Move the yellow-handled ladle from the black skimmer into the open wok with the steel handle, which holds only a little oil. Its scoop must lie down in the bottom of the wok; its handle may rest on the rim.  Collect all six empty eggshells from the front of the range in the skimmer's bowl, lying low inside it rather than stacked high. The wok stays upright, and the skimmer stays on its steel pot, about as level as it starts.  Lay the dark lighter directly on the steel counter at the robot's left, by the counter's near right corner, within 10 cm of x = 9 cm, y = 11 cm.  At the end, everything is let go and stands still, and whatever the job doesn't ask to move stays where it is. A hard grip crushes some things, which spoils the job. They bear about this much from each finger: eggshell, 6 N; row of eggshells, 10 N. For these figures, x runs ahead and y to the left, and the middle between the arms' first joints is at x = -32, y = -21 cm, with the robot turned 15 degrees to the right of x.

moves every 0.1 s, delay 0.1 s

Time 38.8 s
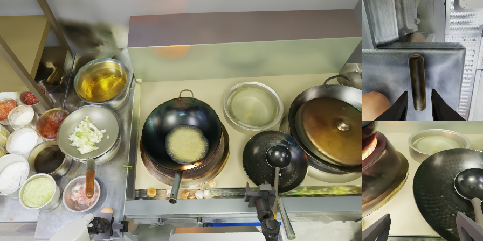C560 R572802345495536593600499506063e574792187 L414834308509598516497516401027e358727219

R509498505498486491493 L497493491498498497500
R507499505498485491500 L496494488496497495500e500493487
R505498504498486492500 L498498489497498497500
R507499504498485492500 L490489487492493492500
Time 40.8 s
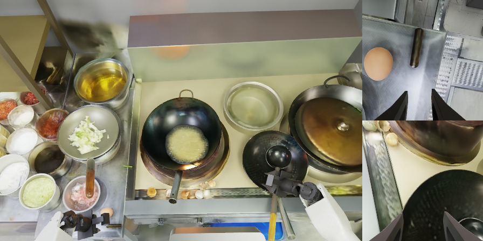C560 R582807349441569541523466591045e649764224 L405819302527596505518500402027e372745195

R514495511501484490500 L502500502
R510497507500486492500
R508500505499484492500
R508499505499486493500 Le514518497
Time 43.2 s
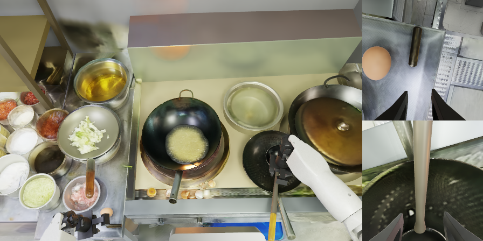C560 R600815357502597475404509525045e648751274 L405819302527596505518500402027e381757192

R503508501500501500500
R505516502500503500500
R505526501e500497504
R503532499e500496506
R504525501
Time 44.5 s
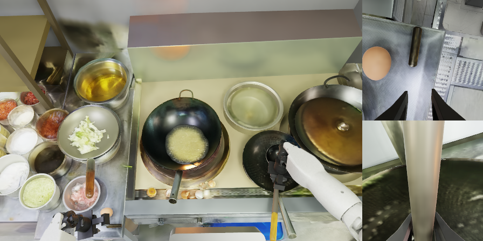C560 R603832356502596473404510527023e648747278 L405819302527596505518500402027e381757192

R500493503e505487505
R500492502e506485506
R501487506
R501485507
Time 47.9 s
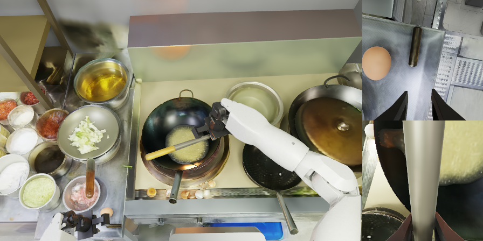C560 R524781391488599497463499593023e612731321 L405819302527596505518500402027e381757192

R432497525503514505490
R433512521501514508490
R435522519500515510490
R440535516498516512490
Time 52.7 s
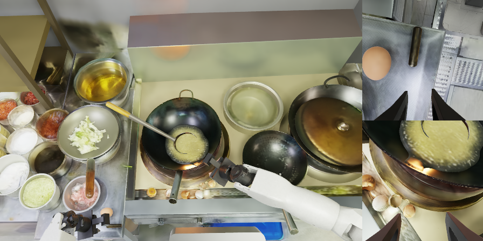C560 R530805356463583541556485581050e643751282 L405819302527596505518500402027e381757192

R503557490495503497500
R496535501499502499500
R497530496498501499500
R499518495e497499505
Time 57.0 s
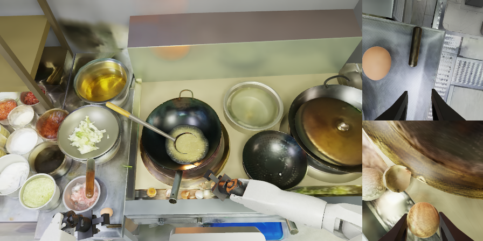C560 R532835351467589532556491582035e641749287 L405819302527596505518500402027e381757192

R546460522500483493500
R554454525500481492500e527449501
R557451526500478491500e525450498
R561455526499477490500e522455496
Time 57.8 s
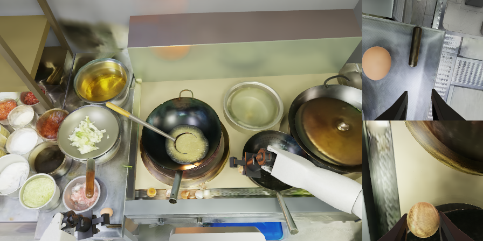C560 R565812364473596510500490599034e653724288 L405819302527596505518500402027e381757192

R563524526498477490500
R554533520497479491500e491517506
R546535521498479492500e486526507
R540543516497480494500e484531507
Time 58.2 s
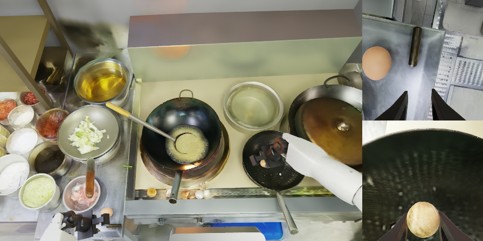C560 R591820375486599501467494594034e651724290 L405819302527596505518500402027e381757192

R538551508496486494500
R523542498496492496500
R511526501498496498500
R501510504500498500513e494516498
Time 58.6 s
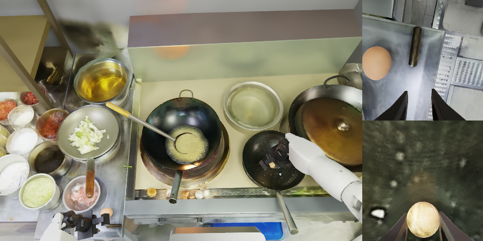C560 R604837378494600494450502586034e646732293 L405819302527596505518500402027e381757192

R498502505501499500513e497514495
R499504497500500500508
R502510490
R503507493
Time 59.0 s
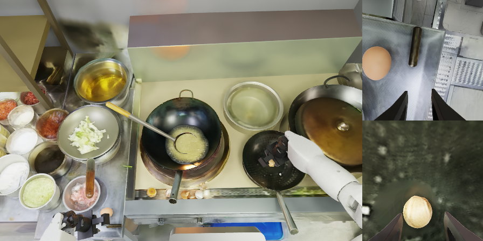C560 R603837382493600497449499586047e645736292 L405819302527596505518500402027e381757192

R502501498
hold
hold
hold
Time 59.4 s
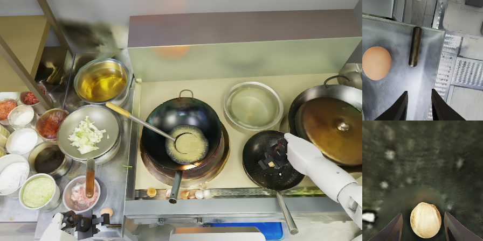C560 R604838380493600496449500586047e645736292 L405819302527596505518500402027e381757192

hold
R496489499500498500500
R493478498501496500500
R479465493503489501500
R468457490505484500500
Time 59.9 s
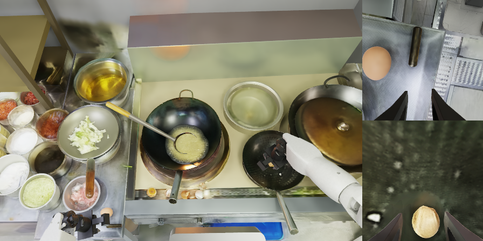C560 R600834378494600495444500583047e646735291 L405819302527596505518500402027e381757192

R456459485506481501500
R450464482506480501500e505496495
R446471479505479500500e500502499
R443479476505479500500
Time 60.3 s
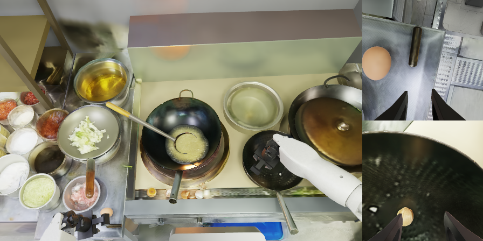C560 R583817373494600503424493565047e649730290 L405819302527596505518500402027e381757192

R441491473504478500500
R437495476505478501500
R435503479506478501500
R434510479505477501500
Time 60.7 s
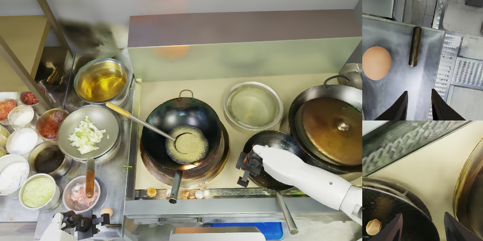C560 R561813363493599508408491539047e646733293 L405819302527596505518500402027e381757192

R435518479504478501500e472528516
R435521481504479501500e468533514
R436528478502480501500
R437528480501481501500
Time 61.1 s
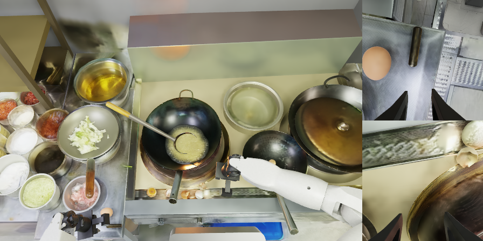C560 R537819357490599514401489509047e636741299 L405819302527596505518500402027e381757192

R451520488501486501500
R464513494501490500500e474521507
R482506498500495500500e486514500
R495505499
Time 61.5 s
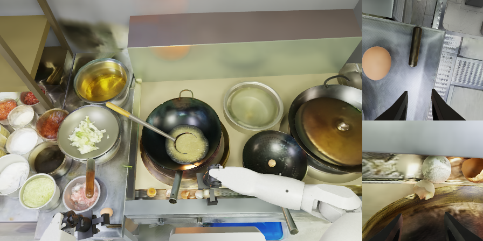C560 R519826352487598513401488489047e624749304 L405819302527596505518500402027e381757192

R501505496
R502503498
R501502499
R501502499
R501501499
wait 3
R501509499500499500500
R501517498500498500500
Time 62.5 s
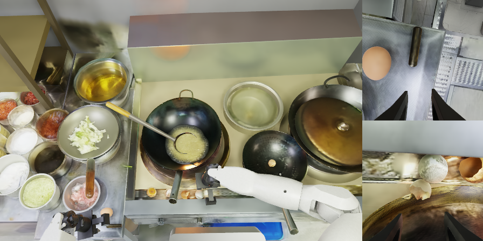C560 R518827352487598513401488489047e623751303 L405819302527596505518500402028e381757192

R500524499
R497527499
R494524501e489518494
R491520500e489518493
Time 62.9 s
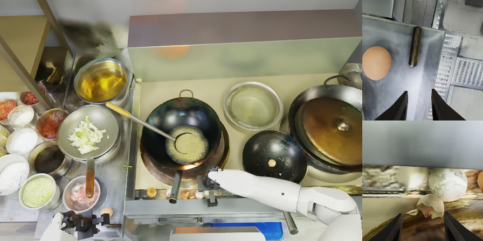C560 R520836352488598513401489488047e622753302 L405819302527596505518500402028e381757192

R493515497499499501495
R495508498499499500495
R496503501500499500495
R496502501500500500495
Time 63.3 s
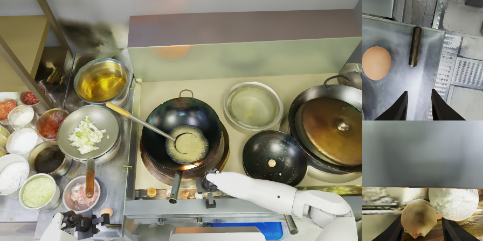C560 R519842352487599512401489488041e620758300 L405819302527596505518500402028e381757192

R496500501501500500495
R495499501
R495499501500499501495
R495499501500499501495e498504498
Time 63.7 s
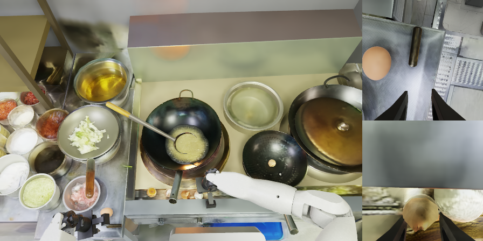C560 R519842352488599512401490488035e619758300 L405819302527596505518500402028e381757192

R495499501e498504498
R495500499
R496499500
R498499500
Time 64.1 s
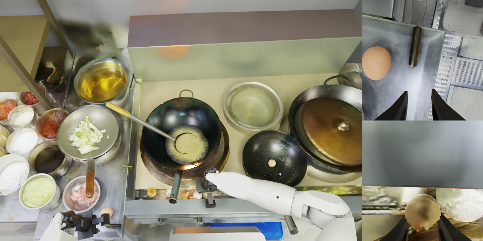C560 R518842352488599511401489487032e619759300 L405819302527596505518500402028e381757192

hold
hold
R502496500
R502492500
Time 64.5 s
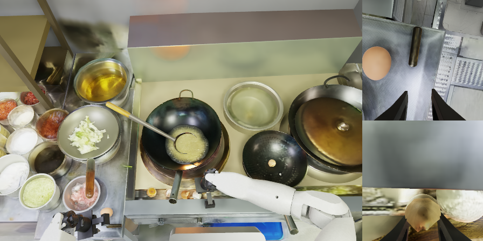C560 R517842352487599511401489487032e619759300 L405819302527596505518500402028e381757192

R503481499
R505471499
R506478502
R505490505
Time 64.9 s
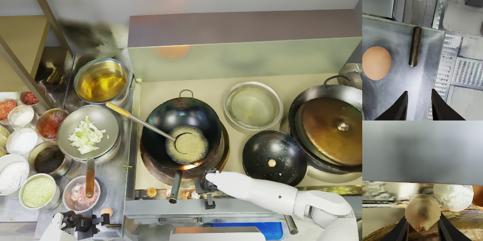C560 R517835350487599511402488486032e620757300 L405819302527596505518500402028e381757192

R504499503
R503501500
R503501500
R502500501
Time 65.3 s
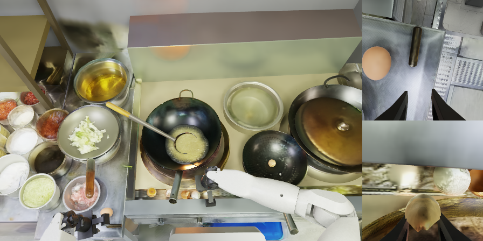C560 R518833351487598512402488487032e621756301 L405819302527596505518500402028e381757192

hold
hold
hold
R510495501500501500500
R521489503500502500500
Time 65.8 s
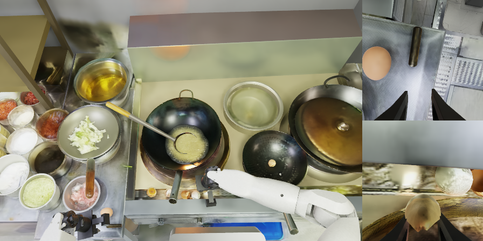C560 R518833351487598512402488487032e623755300 L405819302527596505518500402028e381757192

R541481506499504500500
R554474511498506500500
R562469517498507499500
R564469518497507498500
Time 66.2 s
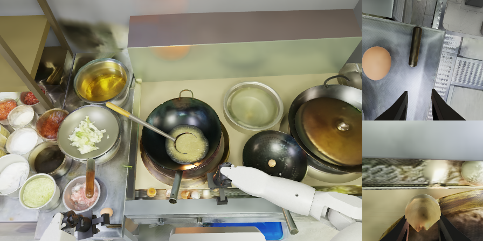C560 R534827353487599508401488493032e633749296 L405819302527596505518500402028e381757192

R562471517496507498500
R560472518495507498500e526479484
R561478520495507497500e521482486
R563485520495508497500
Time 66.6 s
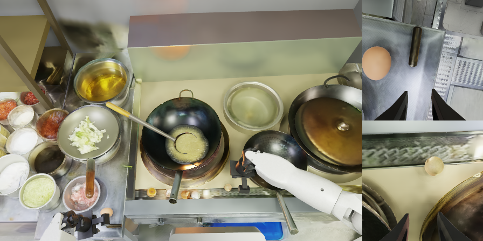C560 R558815360490599503401490503032e644740290 L405819302527596505518500402028e381757192

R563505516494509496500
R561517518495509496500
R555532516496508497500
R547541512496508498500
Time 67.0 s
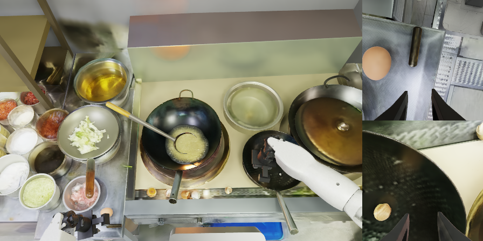C560 R583817369496600497401496516032e649736287 L405819302527596505518500402028e381757192

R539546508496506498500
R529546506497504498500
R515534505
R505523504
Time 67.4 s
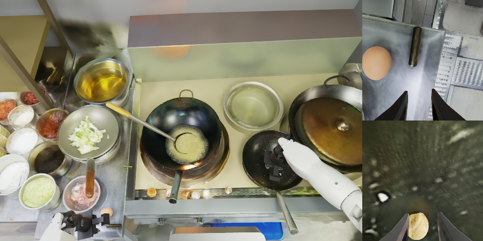C560 R600834373499600493403501525032e647739286 L405819302527596505518500402028e381757192

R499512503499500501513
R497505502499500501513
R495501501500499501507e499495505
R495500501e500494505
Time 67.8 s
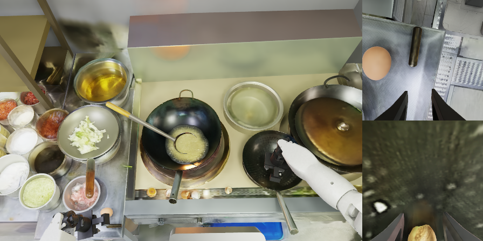C560 R601839373498600491403501525044e645741287 L405819302527596505518500402028e381757192

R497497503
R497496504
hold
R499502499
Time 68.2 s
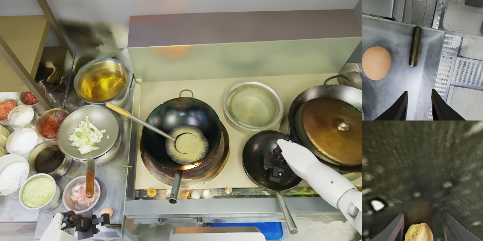C560 R601838373498600492403500524044e645740288 L405819302527596505518500402028e381757192

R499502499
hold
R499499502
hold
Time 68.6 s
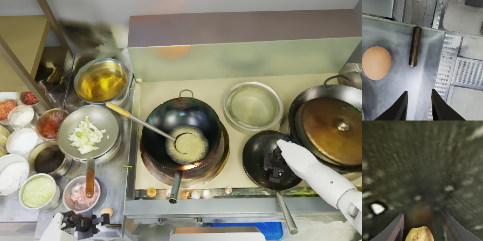C560 R601839373498600492403500524044e645740288 L405819302527596505518500402028e381757192

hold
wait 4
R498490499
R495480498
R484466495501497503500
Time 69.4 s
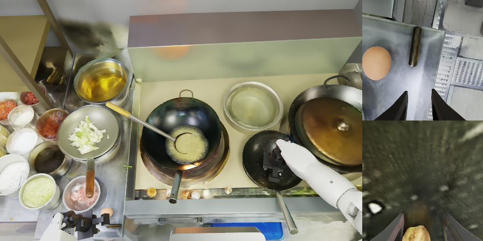C560 R599837372497600491403500524044e646739288 L405819302527596505518500402028e381757192

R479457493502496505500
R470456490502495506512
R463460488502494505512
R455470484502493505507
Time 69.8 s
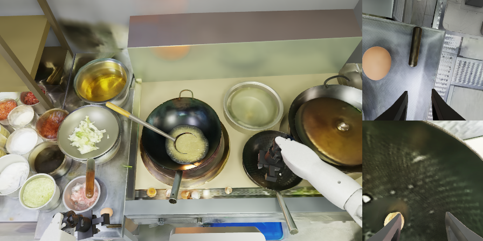C560 R587822369491599493402492518052e649735287 L405819302527596505518500402028e381757192

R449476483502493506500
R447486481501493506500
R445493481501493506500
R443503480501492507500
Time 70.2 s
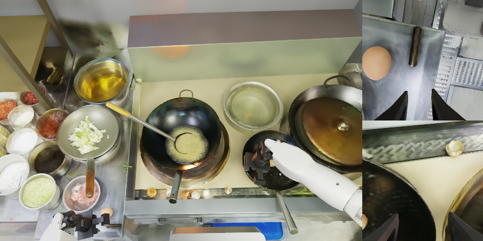C560 R568813363483598494402484509056e649734288 L405819302527596505518500402028e381757192

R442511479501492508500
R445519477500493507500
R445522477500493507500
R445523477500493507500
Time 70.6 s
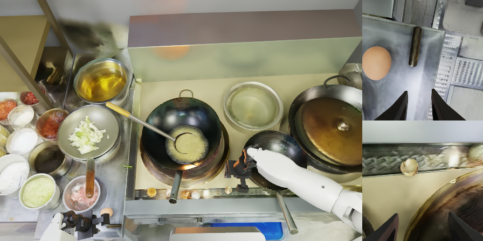C560 R545817355473596494404473498056e642741292 L405819302527596505518500402028e381757192

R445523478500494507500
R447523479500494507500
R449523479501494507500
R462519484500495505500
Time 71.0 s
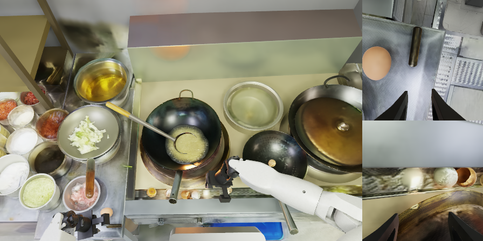C560 R524825348464593493408463489056e634750295 L405819302527596505518500402028e381757192

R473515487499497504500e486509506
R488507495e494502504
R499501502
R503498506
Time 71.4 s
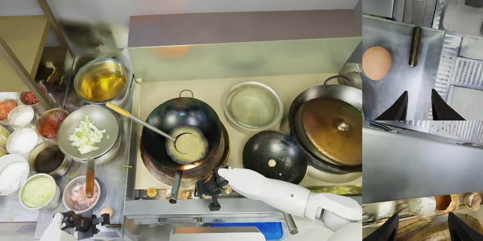C560 R513830341459591489410458486056e628754296 L405819302527596505518500402028e381757192

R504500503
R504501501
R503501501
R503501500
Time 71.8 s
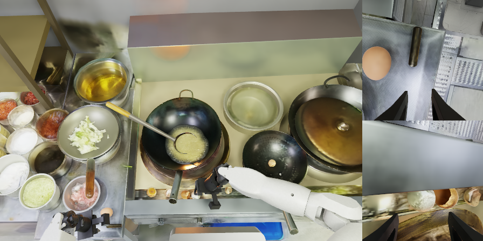C560 R514830342459591490410458486056e628754296 L405819302527596505518500402028e381757192

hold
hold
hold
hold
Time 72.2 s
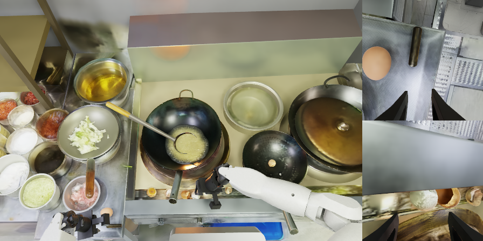C560 R514830342460591491410459486056e628754297 L405819302527596505518500402028e381757192

hold
R495505501500501494500
R490511502499502489500
R481514502498502491500
R475514500499501493500
R482518499499500496500
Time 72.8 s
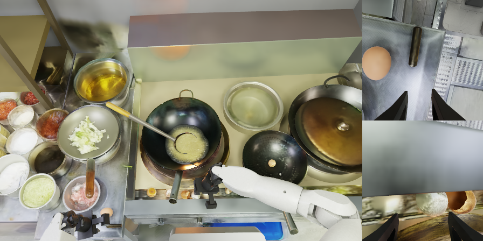C560 R513835344472596491405472490056e622756300 L405819302527596505518500402028e381757192

R488522498
R493515499500500500495
R498510497500500500495
R497505497500500501495
